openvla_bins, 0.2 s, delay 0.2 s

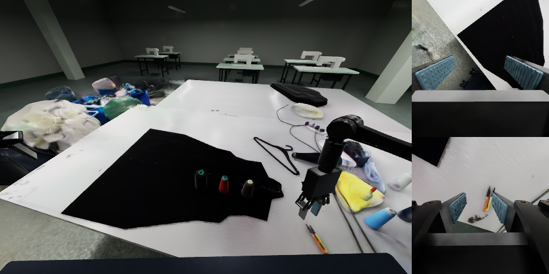R 398 297 540, 3 92 40, 97 -12 20, 49. L -497 80 359, 2 60 80, 76 -53 38, 84. Base. Camera 667, 0 -81 -59

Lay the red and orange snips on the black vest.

141 138 122 124 138 132 140 128 128 128 128 128 128 255 128 128 127
